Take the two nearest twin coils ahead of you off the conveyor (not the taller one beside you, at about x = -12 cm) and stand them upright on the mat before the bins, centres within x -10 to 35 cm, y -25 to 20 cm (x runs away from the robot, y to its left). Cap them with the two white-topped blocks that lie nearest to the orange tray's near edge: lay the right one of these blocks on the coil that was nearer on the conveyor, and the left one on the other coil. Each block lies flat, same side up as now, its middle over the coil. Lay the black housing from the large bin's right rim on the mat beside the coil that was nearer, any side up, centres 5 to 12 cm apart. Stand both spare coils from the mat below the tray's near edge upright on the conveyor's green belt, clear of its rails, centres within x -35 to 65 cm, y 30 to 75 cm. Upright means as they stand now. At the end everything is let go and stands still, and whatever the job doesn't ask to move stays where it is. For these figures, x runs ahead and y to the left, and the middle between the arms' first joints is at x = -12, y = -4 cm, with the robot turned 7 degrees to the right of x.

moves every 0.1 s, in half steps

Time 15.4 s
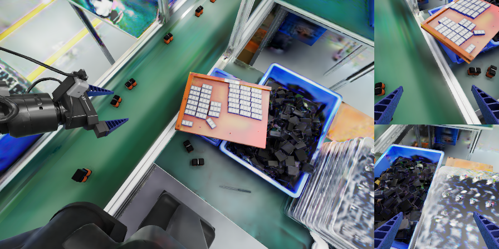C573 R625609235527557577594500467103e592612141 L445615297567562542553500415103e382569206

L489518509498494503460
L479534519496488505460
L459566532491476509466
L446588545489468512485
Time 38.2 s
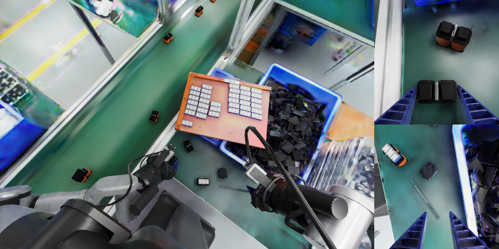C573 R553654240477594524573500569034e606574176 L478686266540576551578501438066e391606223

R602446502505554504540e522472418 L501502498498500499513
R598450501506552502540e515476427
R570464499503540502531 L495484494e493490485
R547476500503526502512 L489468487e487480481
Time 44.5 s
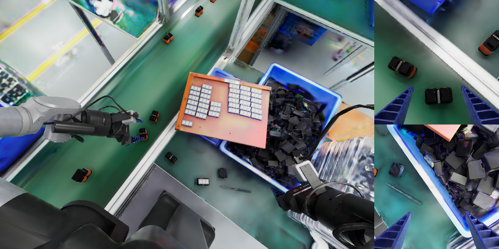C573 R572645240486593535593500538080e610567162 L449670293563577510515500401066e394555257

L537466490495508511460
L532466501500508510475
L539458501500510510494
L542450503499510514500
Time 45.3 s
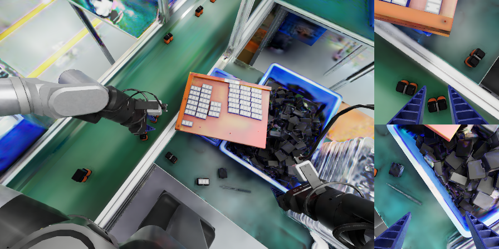C573 R572645240486593535593500538080e610567162 L465651293544590500501499400034e399547260

L569440508504516518500
L588426502502522531500
L623428507508530530500
L622454509508528530500
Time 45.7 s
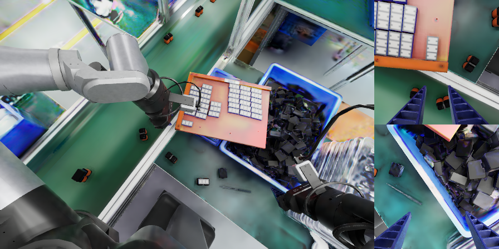C573 R572645240486593535593500538080e610567162 L484639293522597496485499401034e412549273

L590490506506522522500
L558514505505512514500
L522514501500504507500
L507502500
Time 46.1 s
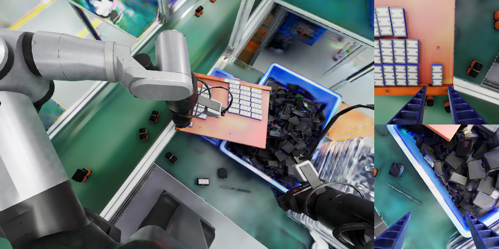C573 R572645240486593535593500538080e610567162 L495640294513599497477500403034e427552282

hold
hold
hold
L500516500
L501532498
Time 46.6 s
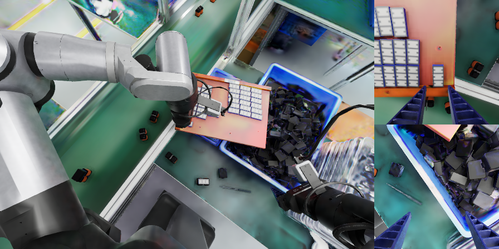C573 R572645240486593535593500538080e610567162 L495642294514599497477500403034e427553282

L501542496
L500542497
L498534496
L498526499
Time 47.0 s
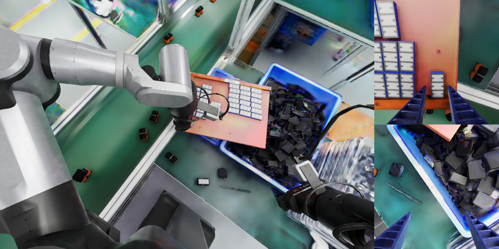C573 R572645240486593535593500538080e610567162 L495649294514599497477500403034e429555283

L498514499500500500477
L498506499500500500477
L500502497500500500488
L498502499500500500494
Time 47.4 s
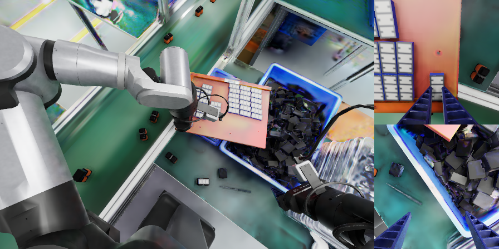C573 R572645240486593535593500538080e610567162 L495650294514599497477500403017e429555283

L498502499500500500494
L498502499500500500494
L500484493500502500504
L501466488
L507458453501516498500
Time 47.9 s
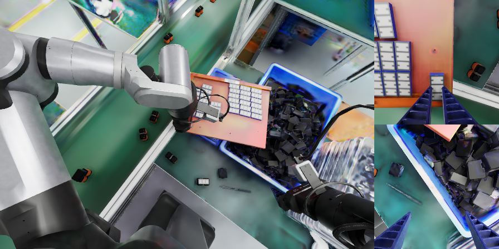C573 R572645240486593535593500538080e610567162 L495646291513599496475500403017e428554283

L508460417500528497500
L486494403500534497500
L462526409501538498500
L438562428499534502500
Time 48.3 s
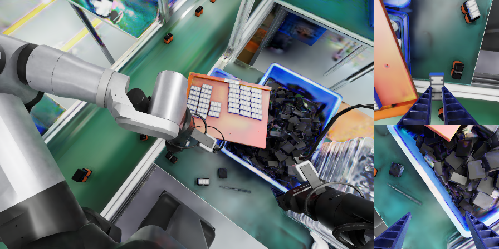C573 R572645240486593535593500538080e610567162 L490648273514599494452501412017e424552280

L430582454499528502500
L427584465498522503500
L433578466498520503500
L458562480499510502500
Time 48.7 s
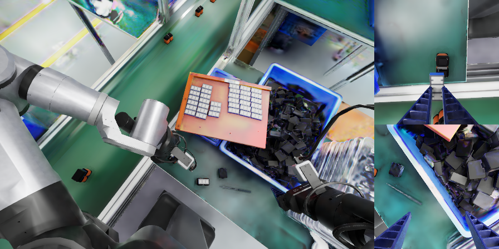C573 R572645240486593535593500538080e610567162 L478663267512599492438501421017e419556279

L481546489499504502500
L497522498
L498506499
hold
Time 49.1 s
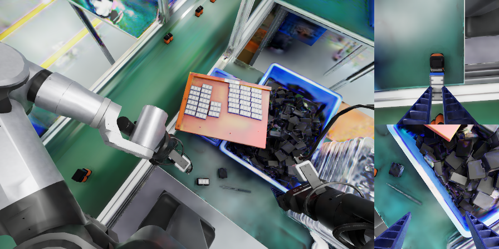C573 R572645240486593535593500538080e610567162 L476669266511599492437500422017e420558280

hold
L504514498
L506528495
L505538494
L505544494
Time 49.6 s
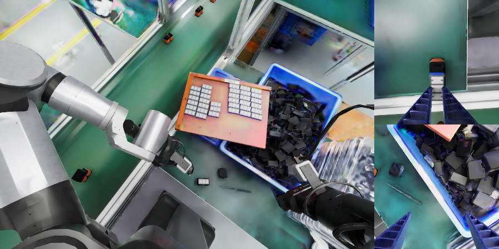C573 R572645240486593535593500538080e610567162 L477675265511599492437501422017e423562282

L502536497
L500524500
L500512503500498500518
L500504500500498500518
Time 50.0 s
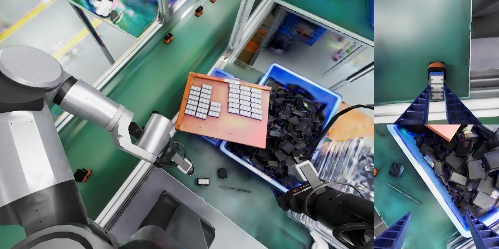C573 R572645240486593535593500538080e610567162 L477679265511599491438500422027e425564283

L500500500500500500511
hold
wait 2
L494476501
L487454501
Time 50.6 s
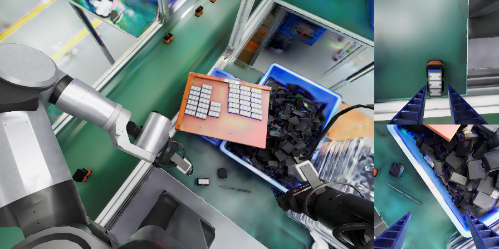C573 R572645240486593535593500538080e610567162 L476676264511599491438500422033e422562281

L461432516
L437418529
L451434534503498500540
L473454530501498498540
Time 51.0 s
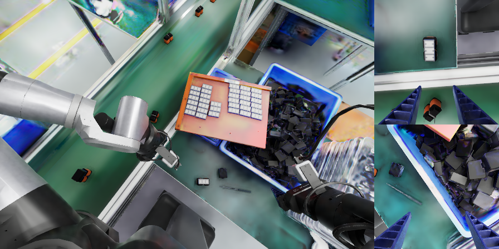C573 R572645240486593535593500538080e610567162 L466662269511599491437499422058e409552272

L489476519501500498531
L498494513503498500512
hold
hold
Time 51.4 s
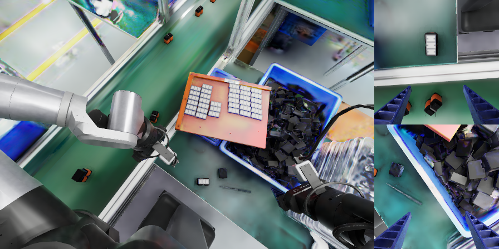C573 R572645240486593535593500538080e610567162 L465660271511599491438500422079e407551270

hold
hold
hold
hold
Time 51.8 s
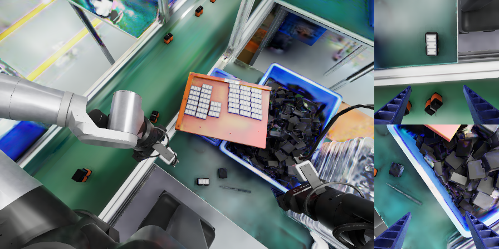C573 R572645240486593535593500538080e610567162 L465660271511599491438500422079e407551270

hold
hold
hold
hold
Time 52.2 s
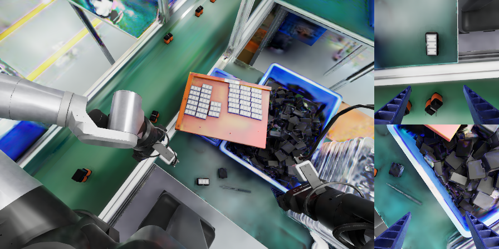C573 R572645240486593535593500538080e610567162 L465660271511599491438500422079e407551270

hold
hold
hold
hold
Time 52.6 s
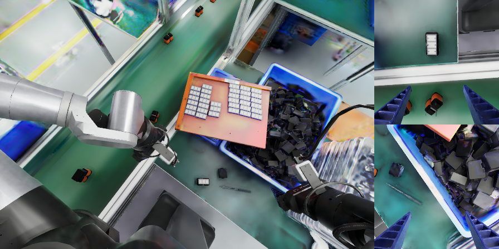C573 R572645240486593535593500538080e610567162 L465660271511599492438500422079e407551270

done
